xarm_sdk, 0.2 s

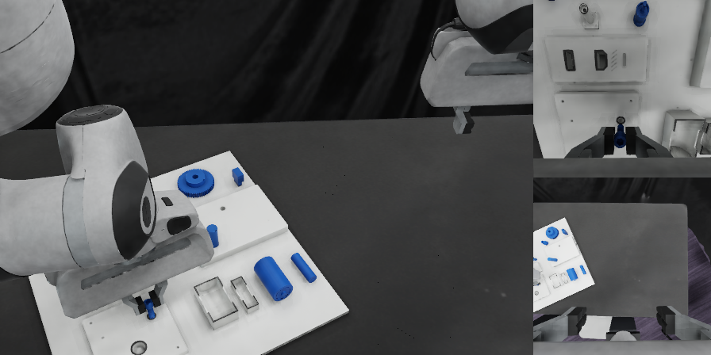R 335 -258 315, 3 1 -100, -3 -100 -2, 78. L 325 164 48, -19 -8 -98, 39 -92 0, 11. Camera -123 48 706, 71 -7 -70, -10 -99 0
right.set_servo_cartesian([335.4, -257.6, 315.0, -179.1, -1.8, -1.6])
right.set_gripper_position(846)
left.set_servo_cartesian([325.3, 163.5, 48.0, 180.0, 12.2, 23.0])
left.set_gripper_position(124)

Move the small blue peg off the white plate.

right.set_gripper_position(850)
left.set_servo_cartesian([327.8, 165.0, 42.7, 180.0, 11.4, 23.0])
left.set_gripper_position(68)
